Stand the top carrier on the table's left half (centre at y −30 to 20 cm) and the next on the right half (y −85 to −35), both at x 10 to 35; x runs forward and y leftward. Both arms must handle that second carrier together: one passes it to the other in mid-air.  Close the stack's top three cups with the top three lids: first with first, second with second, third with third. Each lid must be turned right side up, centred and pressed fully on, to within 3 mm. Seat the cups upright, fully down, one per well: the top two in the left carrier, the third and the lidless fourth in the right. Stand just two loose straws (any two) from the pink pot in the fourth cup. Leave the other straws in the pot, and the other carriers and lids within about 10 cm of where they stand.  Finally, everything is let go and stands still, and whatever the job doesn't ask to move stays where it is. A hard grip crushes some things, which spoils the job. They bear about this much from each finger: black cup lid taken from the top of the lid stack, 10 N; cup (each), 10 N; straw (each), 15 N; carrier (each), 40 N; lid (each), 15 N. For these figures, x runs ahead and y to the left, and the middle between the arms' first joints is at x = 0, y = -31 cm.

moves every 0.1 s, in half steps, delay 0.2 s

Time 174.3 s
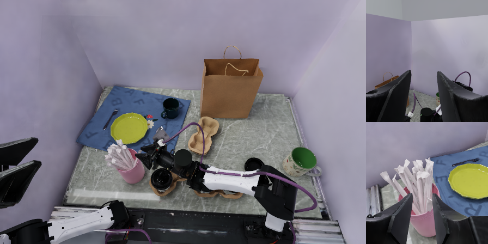C557 R455672336412494547545519587032 L439568285573442536544500410041

R490538505497500492500
R490538505497500492500
R490538505497500492500 L498498498
R490536505498500494474 L496498496
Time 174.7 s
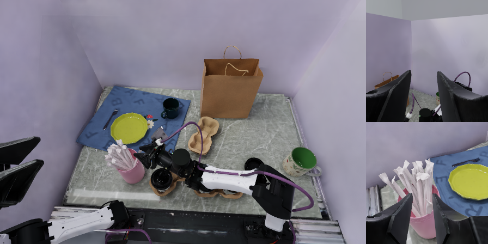C557 R454673336412495547545518587032 L440568285573442536544500410041

R494528502498500496474 L496498496
R498512500500500498482 L496498498
L496498498
L496498498
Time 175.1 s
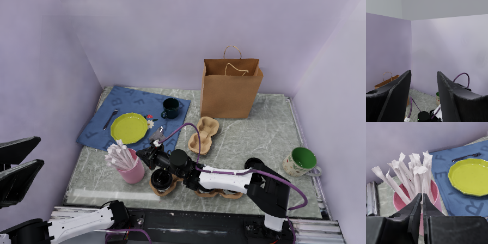C557 R453677337412498547546518587004 L440568285573442536544500410041

L496498498
R504492500500500498500 L496498498
R508484499498500496500 L496498498
R512474499498500494500
R516462499498500494500
R524444496
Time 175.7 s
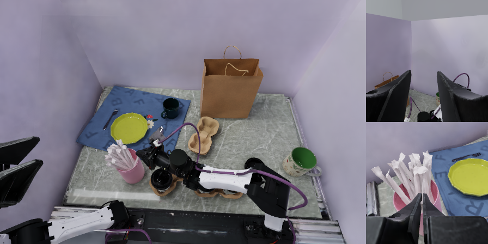C557 R453677337412499547546518587004 L439568285573442536544500410041

R528426496
R530408498
R530394502
R532392503
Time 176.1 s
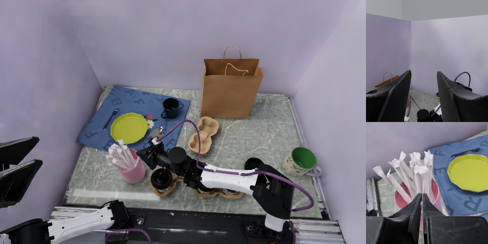C557 R455674336412504547547518586004 L439568285573442536544500410041

R532396503
R534402499500500502500
R534406497
R534408497
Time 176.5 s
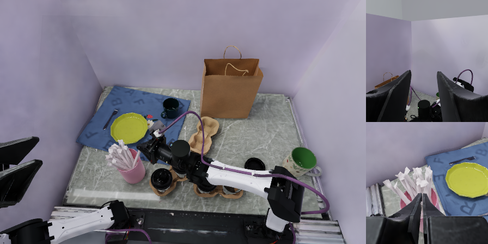C557 R457663337412503548548518586004 L439568285573442536544500410041

R536408497
R536408499
R538408497
R538402495500500504500
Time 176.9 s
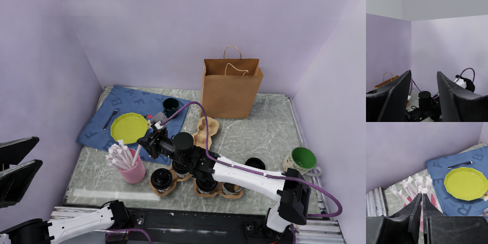C557 R459653338413503548548518586004 L439568285573442536544500410041

R540398495502500506500
R552408492502500506500
R567420489504502506500
R583440485504502504500
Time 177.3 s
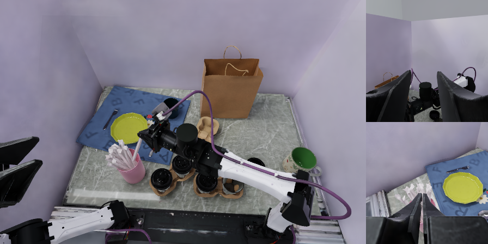C557 R462642338413502549549518586004 L439568285573442536544500410041

R593450481504502504500
R601476482504504500500
R605500484502506496500
R604520492497512490500
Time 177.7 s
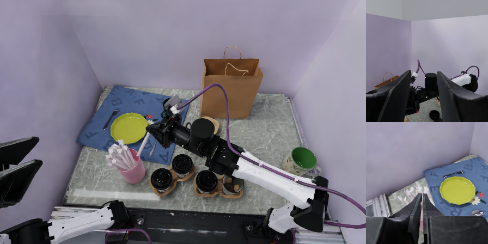C557 R472632337414499551550517585004 L439568285573442536544500410041

R602530496493518487500
R586530499493518487500
R588532497489526483500
R596536496486534481500
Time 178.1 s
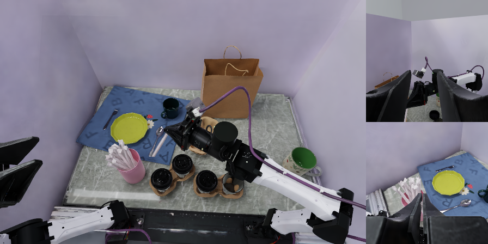C557 R487632335417501556555516582004 L439568285573442536544500410041

R578534498489530483500
R586534493487534483500
R589536487484536481500
R571536486487528483500
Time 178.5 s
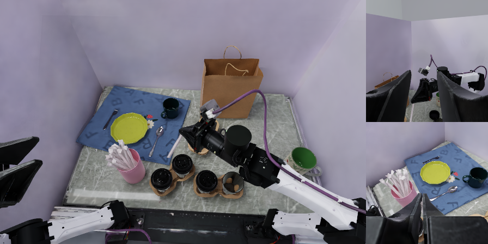C557 R499633335426508567567515573004 L439568285573442536544500410041

R583532485485532485500
R591526487485536485500
R603528484483542483500
R611522481483544483500
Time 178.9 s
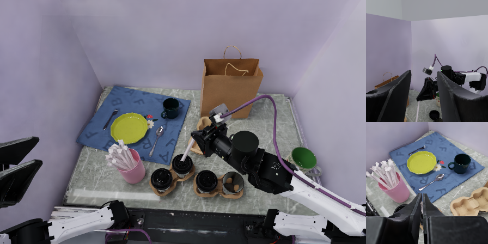C557 R507636333435517574576512564004 L439568285573442536544500410041

R615516485485546485500
R619516487485548485500
R617518489485546487500
R613520489487544487500
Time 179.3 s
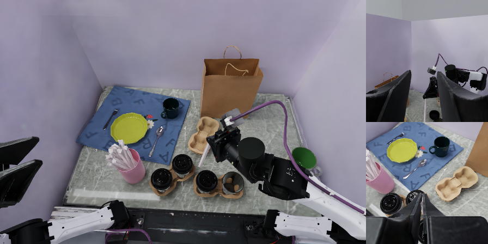C557 R520639330451527583587508549004 L439568285573442536544500410041

R586516491489534491500
R580512494491532493500
R572508496492530495500
R570508496494528494500
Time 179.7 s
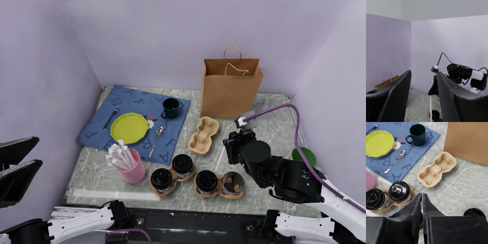C557 R533641329468535588594504533004 L439568285573442536544500410041

R556506498496522496500
R552506498496522496500
R550502500496522498500
R548500500498522500500
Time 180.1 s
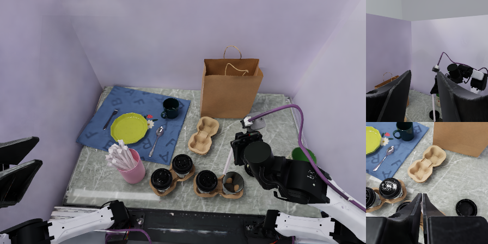C557 R539643328477539589597500525004 L439568285573442536544500410041

R546502502498520498500
R544506503498518498500
R544504503498518498500
R542500501498518498500
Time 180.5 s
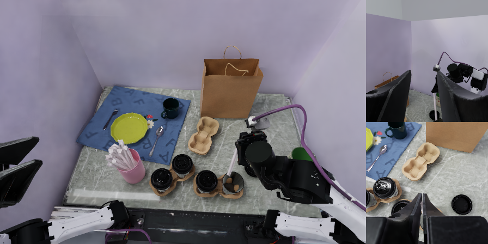C557 R542643328481540590598500521004 L439568285573442536544500410041

R538498499500516500500
R532496499500514502500
R526500502500514502500
R524500502500512502500
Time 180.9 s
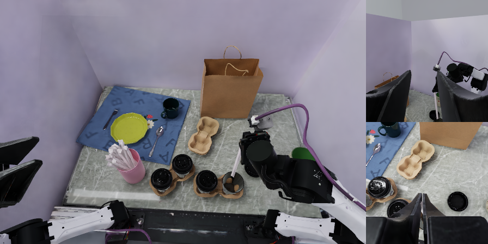C557 R545643328485542590599498517004 L439568285573442536544500410041

R522498502502510502500
R520498502502510502500
R518498501502508502500
R514498499500506502500
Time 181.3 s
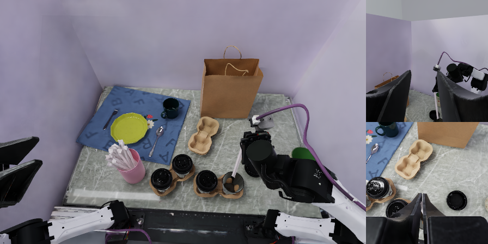C557 R546643328487542590599498515004 L439568285573442536544500410041

R508500499
hold
hold
hold
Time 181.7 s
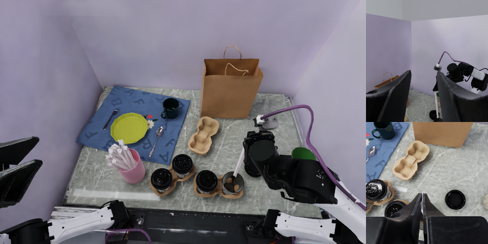C557 R549643328490541590599499512004 L439568285573442536544500410041

hold
R496518496502500502500
R495536492504502506500
R495558488
R489568487502498506500
R481568489500496506500
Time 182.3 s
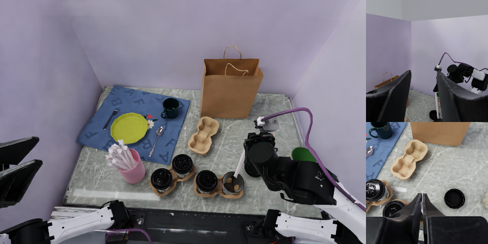C557 R550646328491541591599499510004 L439568285573442536544500410041

R477572490498492504500
R476570498494492502500
R476568506490492503500
R475558516486494505500
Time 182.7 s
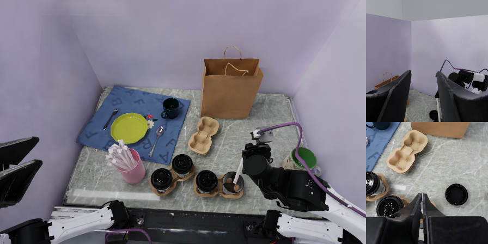C557 R550658325491543590599498511004 L439568285573442536544500410041

R476558522482492503500
R482558525482494501500
R484562525482494497500
R481552518486492495500
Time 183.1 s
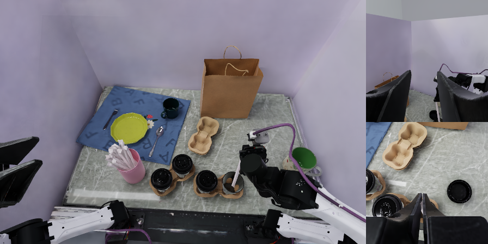C557 R551664328492547588600500509004 L439568285573442536544500410041

R479536508490490497500
R476522502494488498500
R480516500496490500500
R482516501496490498526
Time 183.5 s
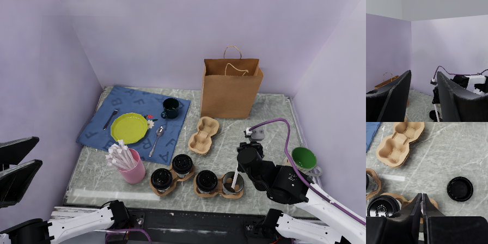C557 R551669330494553585600499507004 L439568285573442536544500410041

R482516501498490498526
R484516501498492498520
R490512501
R494504500
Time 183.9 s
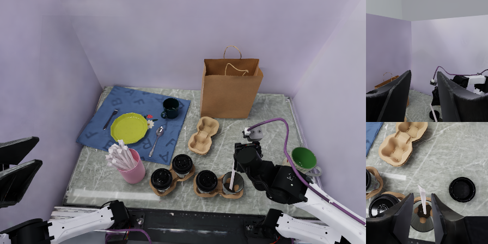C557 R549670330492553584600500510029 L439568285573442536544500410041

hold
hold
hold
hold
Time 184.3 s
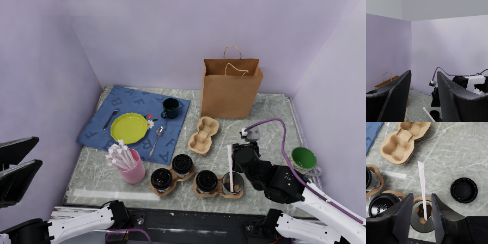C557 R548671331490554584599499512029 L439568285573442536544500410041

R498472494504500502500
R495444490508500503500
R469434488515492507500
R445430488521484510500
R453454492519486507500
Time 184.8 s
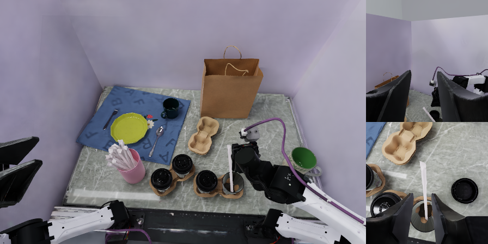C557 R546667330487552585599501515029 L439568285573442536544500410041

R442466499521482508500
R432472501525480510500
R416478501529474510500
R409486497529470510500
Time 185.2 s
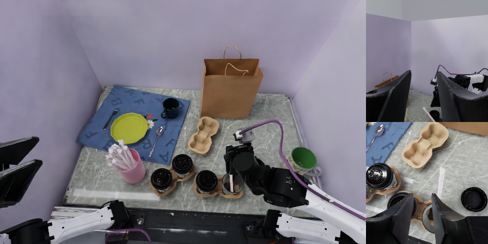C557 R538664328476546586597502525029 L439568285573442536544500410041

R408480499531468512500
R404476500531468514500
R400474498531466516500
R393474494531462516500
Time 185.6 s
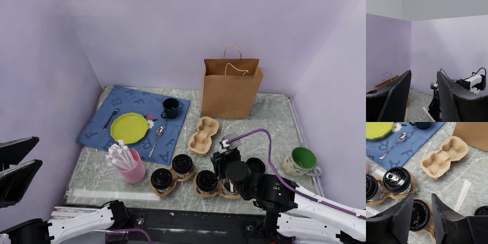C557 R525665326462536585591500541029 L439568285573442536544500410041

R395476490529462516500
R395474488529460516500
R395472486529460516500
R395474486529460516500
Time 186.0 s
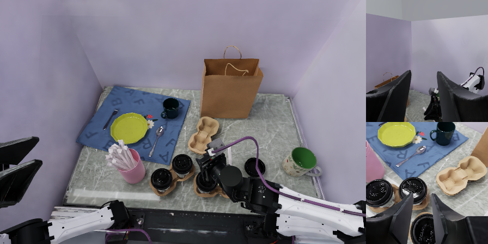C557 R512666326447524581583497555029 L439568285573442536544500410041

R394474484529460516500
R396476482527460516500
R398474480527462516500
R400474480525462516500
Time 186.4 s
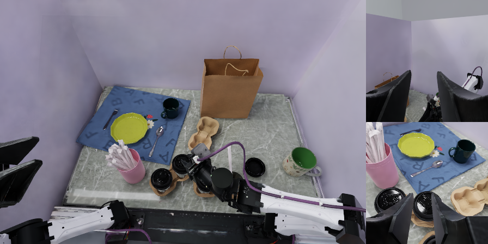C557 R498667326434514573573492568029 L439568285573442536544500410041

R400474478525464514500
R400474478523466514500
R398466478523466514500
R396452480521468516500
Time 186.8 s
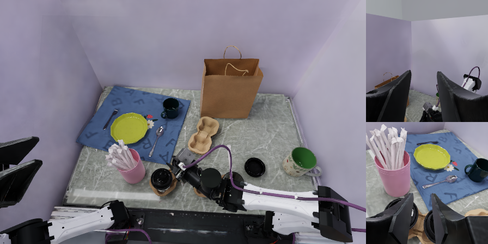C557 R484671325423507563562486577029 L439568285573442536544500410041

R394438480522468520500
R394436480522470520500
R396444478520470519500
R396450476517472517500
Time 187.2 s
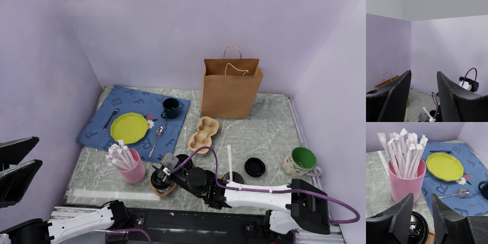C557 R470673324415503553551480583029 L439568285573442536544500410041

R398450478517474517500
R398448478517474517500
R404450481515476517500
R416454483513480517500
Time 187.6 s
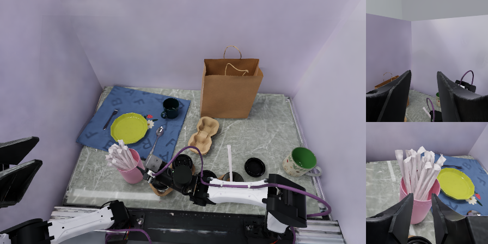C557 R456673323410498544543476587029 L439568285573442536544500410041

R430458483511484515500
R446468482509488513495
R459474483507490513495
R467478485505492512500
